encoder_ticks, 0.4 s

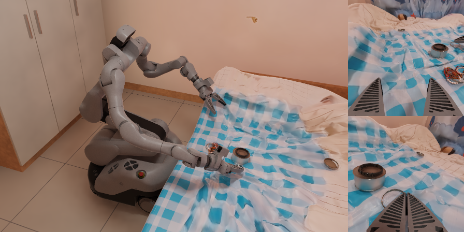R joints -26 -34 -16 -67 6 -11 43, 730 -236 74, 69 51 -52, 68 -70 22, 1. L joints 66 32 -14 -139 -40 69 -3, 526 228 140, 75 -28 -60, -34 -94 0, 119. Base. Camera 757 -1528 1274, -24 79 -56, 95 30 0
1757,1662,1871,1287,2115,1919,2543,1,2797,2416,1891,462,1595,2829,2018,119,0,0,2048

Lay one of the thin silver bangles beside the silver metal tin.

1758,1668,1871,1311,2113,1946,2540,0,2797,2416,1891,462,1595,2829,2018,119,0,0,2048
